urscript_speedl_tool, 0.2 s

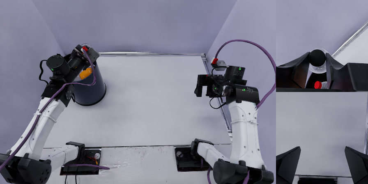R 337 599 375, -5 73 68, 100 3 5, 87. L -222 455 500, 40 -4 92, 68 68 -26, 29. Camera 856, 1 85 52, 100 -1 0

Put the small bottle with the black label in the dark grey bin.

speedl(in_tool([0.000, 0.000, 0.004, 0.00, 0.00, 0.00]), a=5) # right
rq_move(0) # right
speedl(in_tool([-0.113, -0.089, -0.066, 0.42, -0.48, -0.42]), a=5) # left
rq_move(255) # left
